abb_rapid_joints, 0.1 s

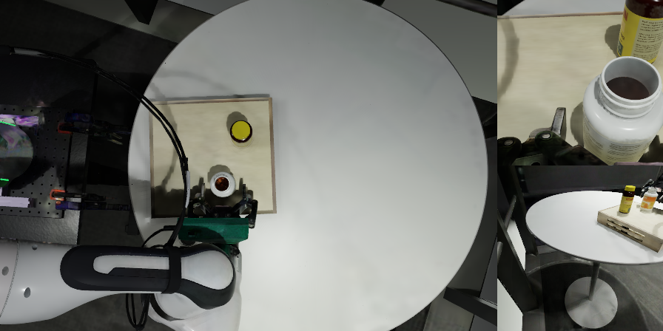R joints -44 42 25 -92 33 100 53, 608 -57 104, -5 82 -57, 100 6 -1, 88. Camera 666 -72 996, -1 7 -100, 100 7 0
MoveAbsJ [-43.7,41.8,25.3,-92.3,33.3,100.1,53.2], vmax, fine, tool0;
g_MoveTo 87.9;

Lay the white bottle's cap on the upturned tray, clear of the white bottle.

MoveAbsJ [-44.1,42.0,25.0,-91.0,33.0,98.7,53.3], vmax, fine, tool0;
g_MoveTo 88.2;
